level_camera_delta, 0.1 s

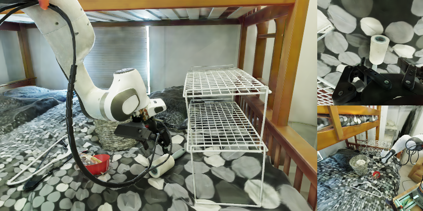R -11 415 743, 28 94 20, -82 13 56, 88. Camera 507, 0 30 96, 100 1 0

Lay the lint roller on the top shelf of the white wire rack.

R509507508501500497500
